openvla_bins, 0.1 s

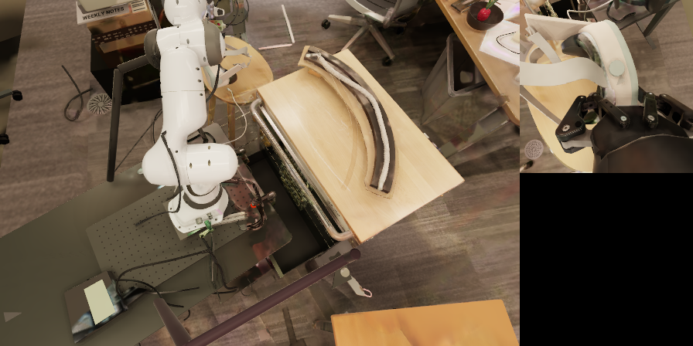R -220 -490 1288, 3 81 59, -100 6 -3, 73. Camera 1685, 0 -40 -92

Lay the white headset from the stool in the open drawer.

143 136 112 119 133 141 96
